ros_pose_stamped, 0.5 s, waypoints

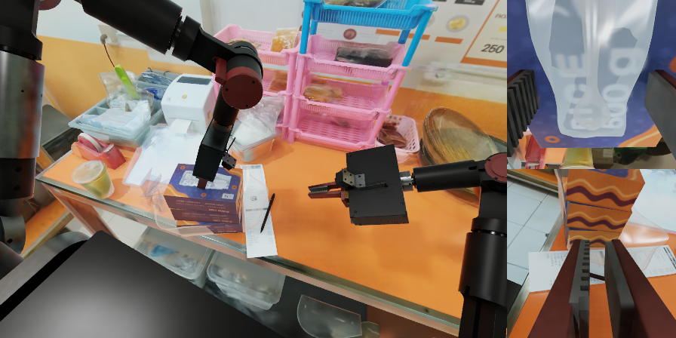R 447 55 206, -16 86 -48, 92 31 24, 7. L 397 306 184, -10 32 -94, -95 -31 0, 53. Base. Head 27 46. Camera 99 25 608, 62 32 -72, 45 -89 0
right_pose: {position: {x: 0.4465, y: 0.0551, z: 0.2057}, orientation: {x: -0.451, y: -0.734, z: -0.375, w: 0.343}}
right_gripper: {position: 0.0072}
left_pose: {position: {x: 0.3972, y: 0.3062, z: 0.1837}, orientation: {x: -0.799, y: 0.577, z: 0.138, w: 0.102}}
left_gripper: {position: 0.0528}
base: {forward: 0.0000, left: 0.0000, turn_left: 0.000}
head: {pan: 0.471, tilt: 0.801}

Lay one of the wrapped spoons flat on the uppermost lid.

right_pose: {position: {x: 0.4466, y: 0.0550, z: 0.2059}, orientation: {x: -0.451, y: -0.734, z: -0.375, w: 0.342}}
right_gripper: {position: 0.0078}
left_pose: {position: {x: 0.3952, y: 0.3094, z: 0.2003}, orientation: {x: -0.800, y: 0.574, z: 0.142, w: 0.102}}
left_gripper: {position: 0.0544}
head: {pan: 0.469, tilt: 0.801}
